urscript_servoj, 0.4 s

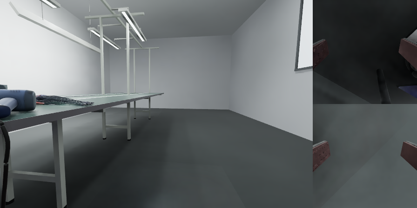R joints 156 -48 -104 -114 79 141 11, 370 -414 -428, 24 4 -97, 60 -79 11, 94. L joints -124 -102 148 -109 -32 139 -26, 375 186 -518, -2 10 -100, -80 -60 -4, 94. Torso joints 0. Base. Head 0 4. Camera 85 2 70, 100 1 -9, 1 -100 0
servoj([2.7256, -0.8306, -1.8181, -1.9887, 1.3872, 2.4567, 0.1836]) # right
rq_move(0) # right
servoj([-2.1694, -1.7771, 2.5775, -1.9109, -0.5612, 2.4279, -0.4526]) # left
rq_move(0) # left
set_torso([0.000])
set_base([0.000, 0.000, 0.0000])
set_head([0.0000, 0.0729])

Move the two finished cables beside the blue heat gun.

set_base([0.006, -0.019, -0.0404])
